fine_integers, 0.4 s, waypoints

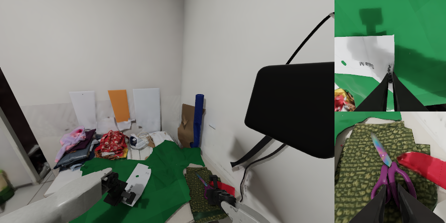R 590 -212 23, 67 0 -74, -1 -100 -1, 25. L 528 318 74, 17 -4 -98, -93 31 -18, 8. Base. Camera 146 61 727, 94 0 -34, 0 -100 0
59044,-21168,2262,-29256,164,-11330,2527,52784,31831,7366,-17688,24486,-2051,841,0,0,0

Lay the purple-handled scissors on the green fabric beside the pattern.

59019,-21279,2215,-29442,168,-11105,0,48117,33962,6602,-19763,22729,-1921,74,-1,0,0
